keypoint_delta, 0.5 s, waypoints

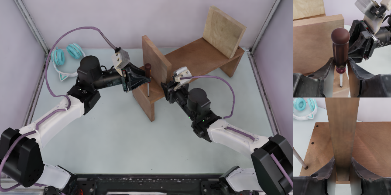R 56 721 528, -52 2 85, 85 -1 52, 19. L -16 632 496, 96 0 27, 27 0 -96, 22. Camera 949, -2 84 54, 100 2 0

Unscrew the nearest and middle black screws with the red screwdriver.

R500500500516500510483500490 L527503452450501621446502570
